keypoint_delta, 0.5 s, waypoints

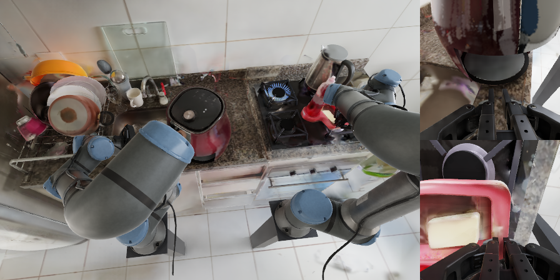R 577 851 578, -13 99 1, 24 4 -97, 6. L -251 834 470, 75 59 32, 39 1 -92, 13. Camera 968, -2 86 51, 100 2 0

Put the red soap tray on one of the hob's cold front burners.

R595508495507500499496500510 L500500500498500504502500496
